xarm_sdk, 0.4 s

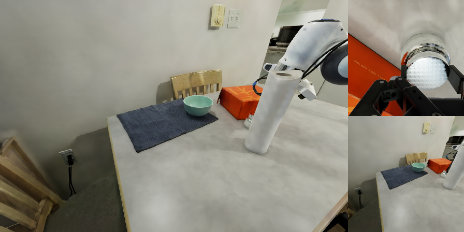R 551 33 64, 21 9 -97, -40 91 0, 62. Camera 257 599 373, 77 -39 -51, -47 -88 -2
arm.set_servo_cartesian([550.8, 32.8, 63.8, -180.0, 13.3, -156.1])
arm.set_gripper_position(601)

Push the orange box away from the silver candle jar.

arm.set_servo_cartesian([550.4, 31.1, 75.3, -179.6, 12.7, -155.1])
arm.set_gripper_position(751)
